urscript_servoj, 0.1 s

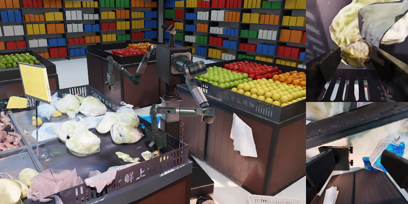R joints -70 72 100 -113 16 134 -5, 477 -426 190, 2 -3 -100, 1 -100 3, 80. L joints -77 -41 99 -118 -49 94 -47, 357 559 53, -11 -5 -99, 36 -93 0, 50. Torso joints 168. Base. Camera 855 1997 950, -29 -89 -34, -95 31 0
servoj([-1.2179, 1.2628, 1.7446, -1.9670, 0.2812, 2.3339, -0.0809]) # right
rq_move(0) # right
servoj([-1.3364, -0.7114, 1.7269, -2.0534, -0.8539, 1.6402, -0.8289]) # left
rq_move(95) # left
set_torso([0.168])
set_base([0.000, 0.000, 0.0000])

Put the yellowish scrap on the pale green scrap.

servoj([-1.3364, -0.7142, 1.7330, -2.0429, -0.8454, 1.6287, -0.8254]) # left
rq_move(97) # left
set_base([0.000, 0.000, 0.0005])
